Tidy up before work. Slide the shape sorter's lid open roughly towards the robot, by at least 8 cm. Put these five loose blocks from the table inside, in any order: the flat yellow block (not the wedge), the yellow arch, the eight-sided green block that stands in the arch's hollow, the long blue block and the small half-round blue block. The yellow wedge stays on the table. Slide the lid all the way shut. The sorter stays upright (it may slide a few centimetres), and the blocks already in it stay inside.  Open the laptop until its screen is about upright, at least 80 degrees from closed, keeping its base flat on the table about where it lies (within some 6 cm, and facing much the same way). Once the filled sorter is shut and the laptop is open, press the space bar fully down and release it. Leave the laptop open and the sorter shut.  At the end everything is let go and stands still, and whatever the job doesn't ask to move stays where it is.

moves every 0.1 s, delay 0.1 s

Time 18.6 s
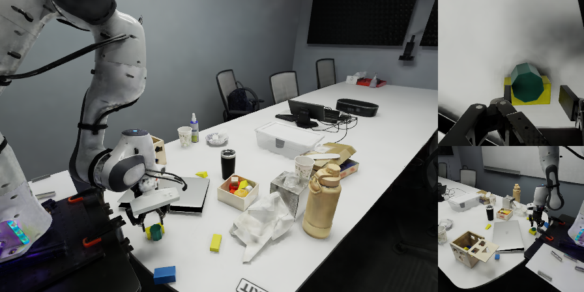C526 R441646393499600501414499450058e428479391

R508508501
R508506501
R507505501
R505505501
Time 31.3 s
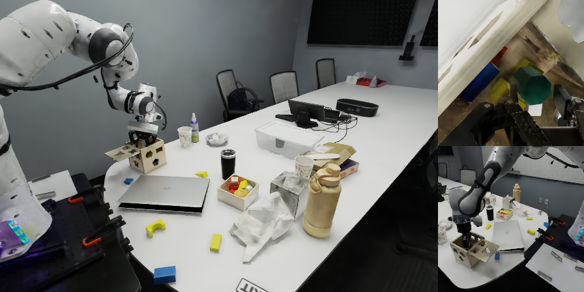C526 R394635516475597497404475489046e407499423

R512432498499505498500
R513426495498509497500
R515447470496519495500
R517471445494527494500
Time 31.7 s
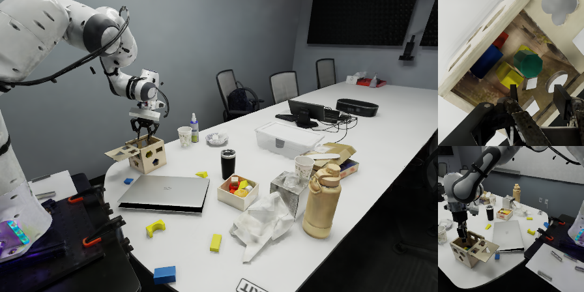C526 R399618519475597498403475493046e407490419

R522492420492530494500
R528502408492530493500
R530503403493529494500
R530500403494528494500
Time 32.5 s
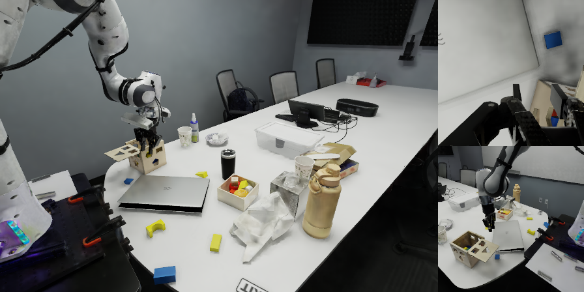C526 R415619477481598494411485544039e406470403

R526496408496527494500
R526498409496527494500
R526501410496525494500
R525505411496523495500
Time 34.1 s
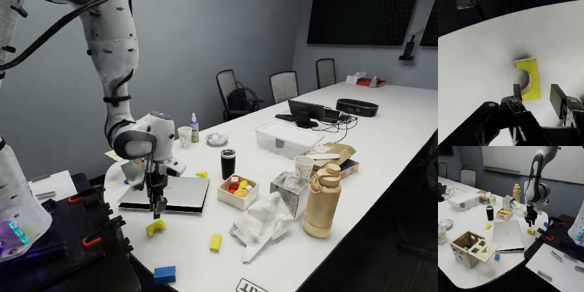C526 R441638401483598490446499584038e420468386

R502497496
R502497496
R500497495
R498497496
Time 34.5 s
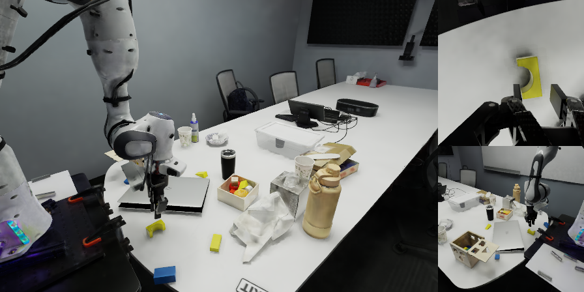C526 R442638401484598491446499584038e420468386

R497497497
R498497499
R499497500
R500497500
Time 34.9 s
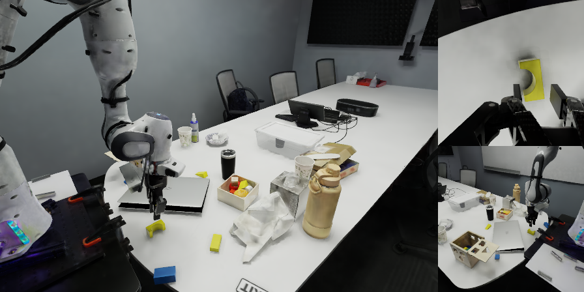C526 R442638400485598490446500584038e420468386

R500497500
R500498500
hold
hold
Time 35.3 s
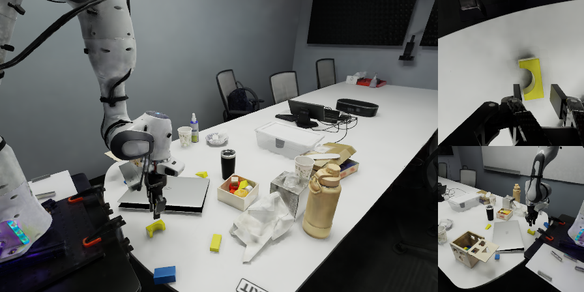C526 R442637400486599491447500585038e419467386

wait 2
R498508502500494501500
R496514505500489501500
R493526506500486501500
R493538506500485500500
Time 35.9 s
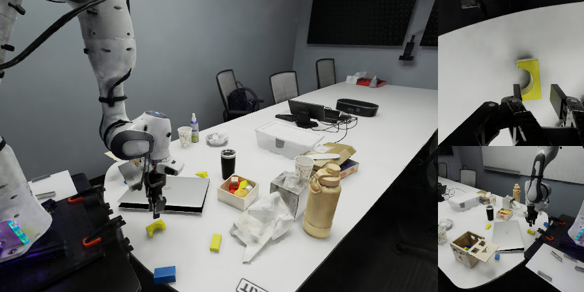C526 R441637401486598490443500582038e420468386

R495541503500489500500
R499541501500492500500
R503536500500495500500
R506531500501496500500
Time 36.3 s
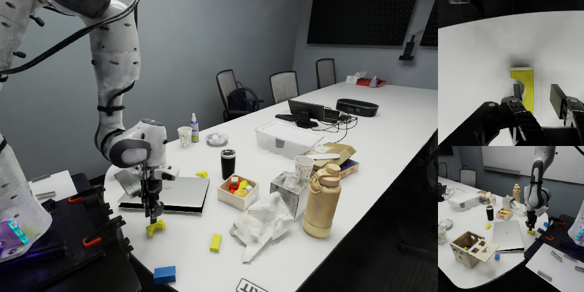C526 R437645401486598488436500577038e422474392

R507523501501497500500
R507517501
R507513502
R507510502
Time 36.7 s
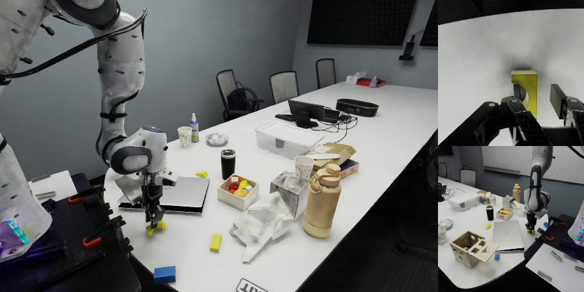C526 R437649401486598488435500576038e425478394

R506509502
R506509501
R505509501
R503507500
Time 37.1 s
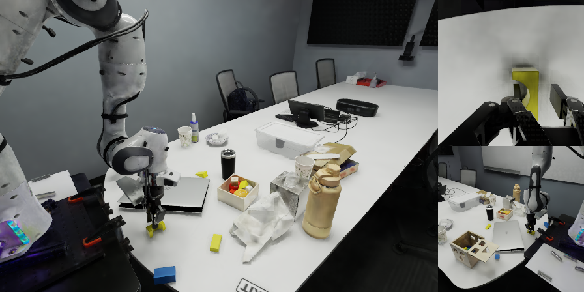C526 R438650401487598488434500575038e426479394

R502505500
hold
hold
R499498501
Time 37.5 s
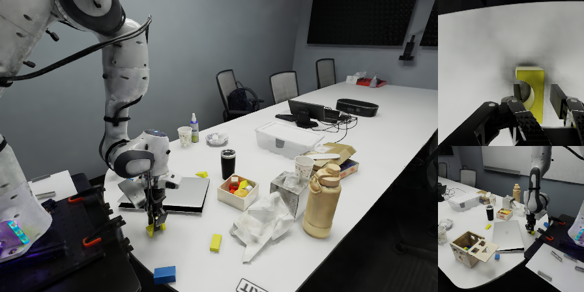C526 R439653401487598488433500574038e427482395

R498497501
R498497501
R498497501
R498497501
R499497501
R499497500
R499497500
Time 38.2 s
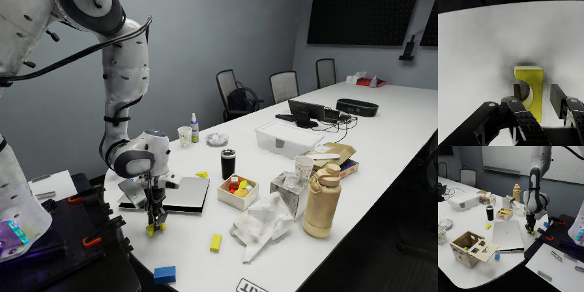C526 R439652401487598489433500574038e427482395

R499497499
R499498499
R498498499
R498499499
R498499499
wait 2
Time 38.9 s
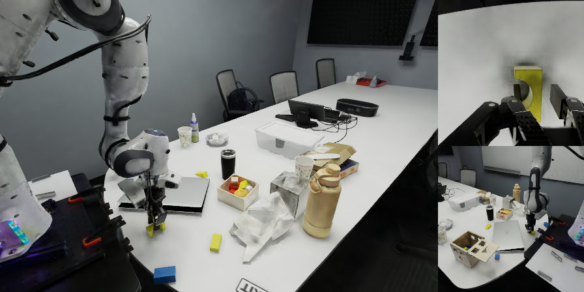C526 R438652401487598489434500575038e427481395

hold
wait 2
R500500500500500500461
R500500500500500500461
R500500500500500500464
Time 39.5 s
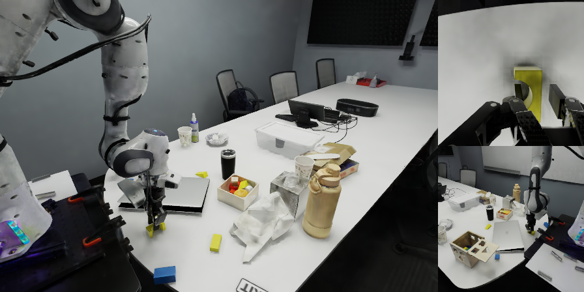C526 R438652401487598489434500575031e427481394

R500500500500500500473
R500500500500500500483
R500500500500500500487
R500500500500500500487
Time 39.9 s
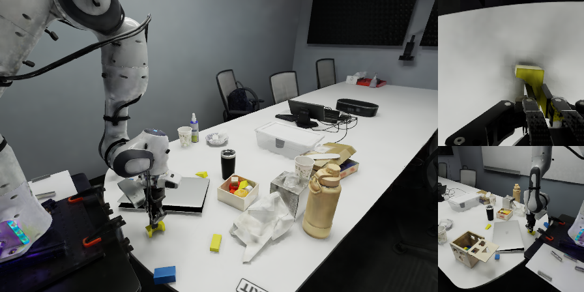C526 R438652401487598489434500575013e427481394

R500500500500500500487
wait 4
R501491501
R503482502
R503466508
R501453513
R493444531499499499490
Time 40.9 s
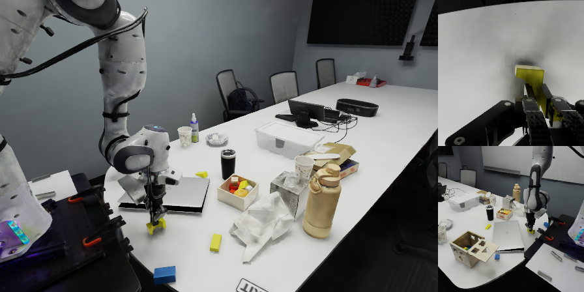C526 R439648403487599489434499575013e424477393

R484441547
R475441561498499497490
R470444568498499497490
R469449570498499496490
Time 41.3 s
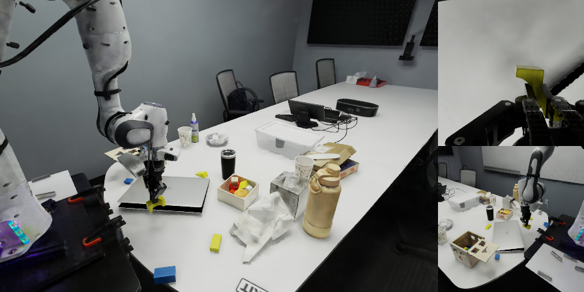C526 R437632416489599489432500573013e411465391

R471454570498499495490
R475462572497498493490
R478468575497497491490
R479476578497495489490
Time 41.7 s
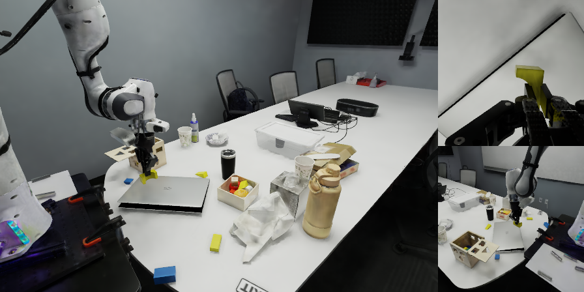C526 R426618438494599489429503570013e396457392

R482482579496495488490
R483488580496495487490
R485493583496495487490
R486499585496496487490
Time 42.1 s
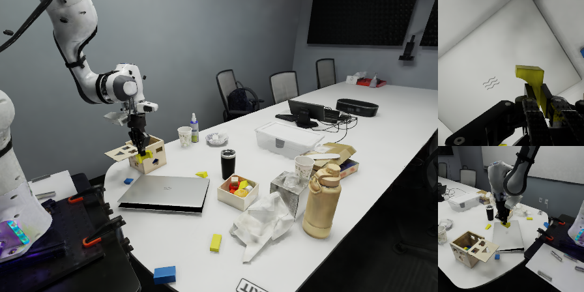C526 R416609462504599488425511566013e388457396

R487503587496496488490
R487508589496497489490
R487510590496498491490
R488512586497499492490
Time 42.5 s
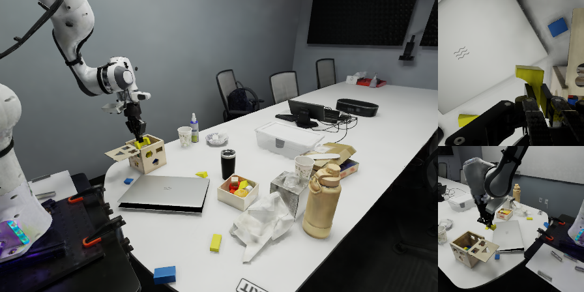C526 R408606485512598487423517561013e383463406

R489514581497500493490
R493515565498501494490
R497514551498501494490
R502513533498501495490
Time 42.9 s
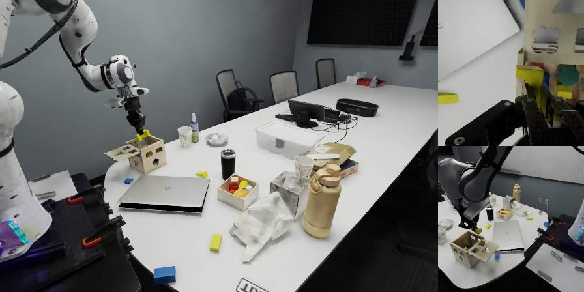C526 R402606505515598486422520560013e381473416

R504511521498502495490
R505509513499502496490
R505508509499502496490
R505507507499502496490
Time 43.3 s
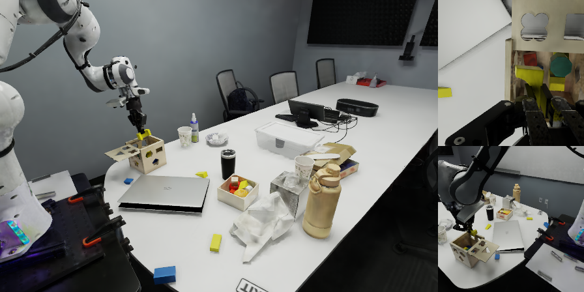C526 R402608510516598486422521559013e380477420

R505506506499502496490
R504506506499501496490
R503505505499500497490
R503503503
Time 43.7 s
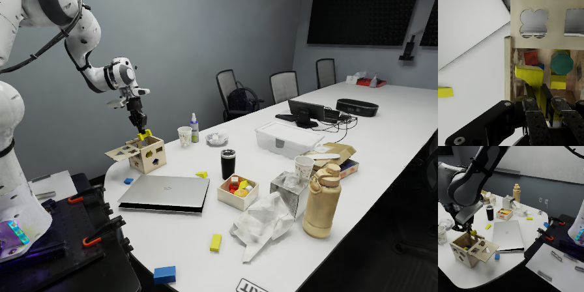C526 R402609511517597485424523561013e380479421

R503501501
R503499500
R502498499
R500498499
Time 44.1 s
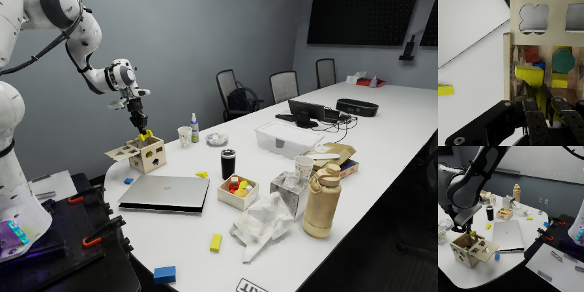C526 R403610512519597485424524560013e380480422

R499498498
R499498498
R499498498
R499498498
R500498498
R500498498
R500509497
R500519497
R500533496
R500545497
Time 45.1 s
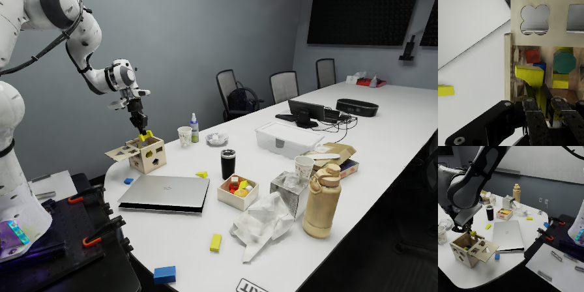C526 R403611511519597484424525560013e380481423

R500552500
R501555501
R501549504
R501542506
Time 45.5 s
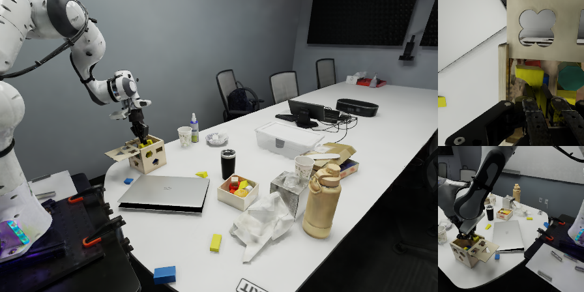C526 R403624509518597482424525559013e380487426

R501534509503501499490
R501528510503501499490
R501525510503501499490
R501524510
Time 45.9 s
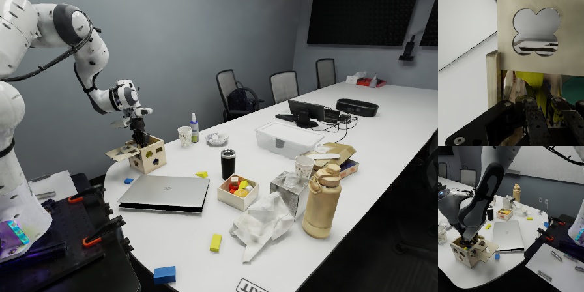C526 R403633508519597482424525560013e380492429

R501519510
R501514509
R501510509
R501507509
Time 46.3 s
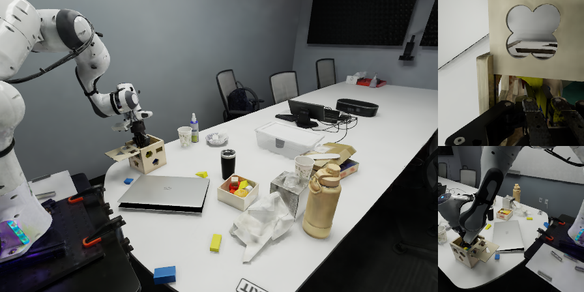C526 R403636508519597483424526560013e380495430

R501507508
R501507508
R501507506
R501506504
